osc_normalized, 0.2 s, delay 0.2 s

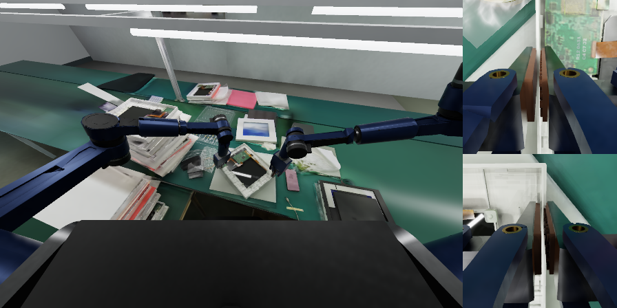R 398 -243 53, 3 -1 -100, -79 -61 -2, 2. L 458 72 51, 22 14 -97, 62 -79 2, 2. Base. Camera 21 -1 721, 63 1 -78, 0 -100 -1

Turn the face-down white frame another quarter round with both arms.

[0.065, -0.015, 0.001, -0.004, 0.003, 0.092, 1.00, -0.052, -0.005, -0.001, -0.001, 0.008, 0.097, 1.00, 0.000, 0.000, 0.000]
